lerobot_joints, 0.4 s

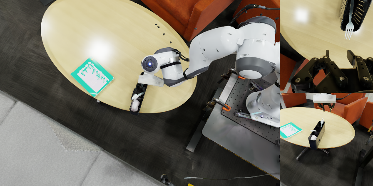R joints 13 40 -1 -109 -37 143 114, 606 75 208, 7 -35 -93, 95 30 -5, 49. Camera 421 570 1487, 13 -24 -96, -87 -50 0
{"j1.pos": 13.4, "j2.pos": 40.5, "j3.pos": -1.3, "j4.pos": -109.0, "j5.pos": -36.7, "j6.pos": 143.2, "j7.pos": 113.9, "grip.pos": 56}

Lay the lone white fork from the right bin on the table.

{"j1.pos": 16.9, "j2.pos": 48.3, "j3.pos": -2.8, "j4.pos": -99.0, "j5.pos": -36.3, "j6.pos": 138.7, "j7.pos": 120.9, "grip.pos": 56}
